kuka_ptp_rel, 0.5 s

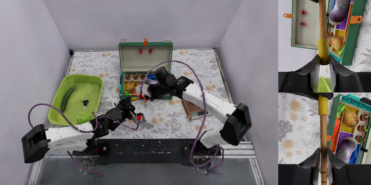R joints 44 81 70 -39 -23 -56, 235 -16 197, 14 68 -72, 91 19 36, 11. L joints -64 52 17 19 -25 63, 222 84 174, 77 -59 -24, -38 -13 -91, 18. Camera -209 11 972, 51 3 -86, 1 -100 -3

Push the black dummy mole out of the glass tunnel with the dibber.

R: PTP_REL {A1 0.10, A2 0.07, A3 0.05, A4 0.24, A5 -0.05, A6 0.47}
R: GRIP(37.7)
L: PTP_REL {A1 -0.01, A2 0.23, A3 0.34, A4 -0.12, A5 -0.13, A6 0.02}
L: GRIP(0.0)
